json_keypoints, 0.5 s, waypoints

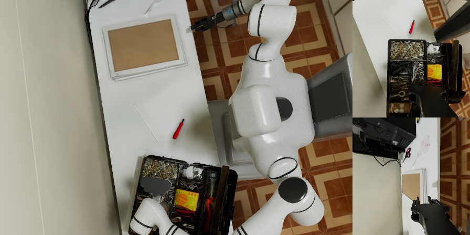R 125 -454 90, 85 8 -53, -52 -5 -85, 36. L 329 259 164, -14 5 -99, -95 27 14, 13. Camera 277 112 1301, -2 -15 -99, -99 12 0
{"right": {"points": [23.7, -463.8, 153.7, 140.0, -453.0, 114.4, 110.4, -456.0, 66.5]}, "left": {"points": [345.6, 253.3, 283.0, 313.7, 263.6, 166.6, 344.9, 254.7, 161.9]}}

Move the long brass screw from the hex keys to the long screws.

{"right": {"points": [23.7, -464.0, 153.8, 140.2, -452.9, 114.8, 110.2, -456.0, 66.2]}, "left": {"points": [343.3, 254.3, 265.0, 312.4, 264.5, 148.5, 341.9, 256.0, 144.0]}}
